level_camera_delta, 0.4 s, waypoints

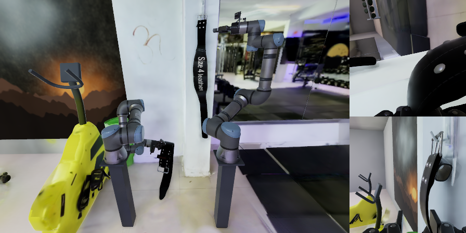R 307 -204 1252, -94 0 33, 33 1 94, 39. L -108 803 1298, 94 28 18, -30 94 13, 12. Camera 1275, -1 35 94, 100 4 0

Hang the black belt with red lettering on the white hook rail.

R500500500500500500501 L505479498494499499488
